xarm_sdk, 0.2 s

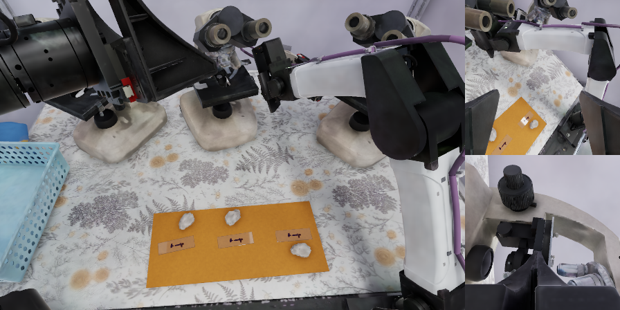R 483 -285 168, 49 -86 -12, 7 -10 99, 0. L 217 42 398, 59 -80 -10, -67 -56 49, 87. Camera -47 -2 571, 61 -2 -79, -5 -100 -1
right.set_servo_cartesian([482.7, -284.6, 167.7, 96.9, 1.0, 30.0])
right.set_gripper_position(0)
left.set_servo_cartesian([216.8, 41.6, 397.7, 101.6, -60.1, 26.3])
left.set_gripper_position(849)

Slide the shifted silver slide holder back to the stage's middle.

right.set_servo_cartesian([499.4, -274.1, 180.2, 99.8, -6.2, 35.6])
left.set_servo_cartesian([216.8, 41.6, 398.0, 101.5, -60.2, 26.4])
left.set_gripper_position(850)
